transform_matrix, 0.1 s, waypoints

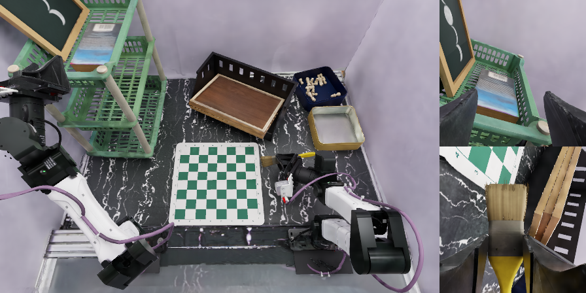R 259 -191 74, 46 79 -41, 38 24 89, 37. L 261 395 548, 90 8 43, -9 -92 37, 70. Camera -183 15 948, 50 1 -86, -1 -100 -2
right matrix: -0.801 0.385 0.458 0.259 0.566 0.241 0.788 -0.191 0.193 0.891 -0.411 0.074; gripper: 0.037
left matrix: -0.425 -0.091 0.900 0.261 0.371 -0.925 0.082 0.395 0.825 0.369 0.427 0.548; gripper: 0.070

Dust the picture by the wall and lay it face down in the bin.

right matrix: -0.800 0.384 0.461 0.258 0.568 0.236 0.788 -0.191 0.194 0.892 -0.407 0.073; gripper: 0.000
left matrix: -0.422 -0.095 0.902 0.280 0.363 -0.929 0.072 0.435 0.831 0.358 0.427 0.559
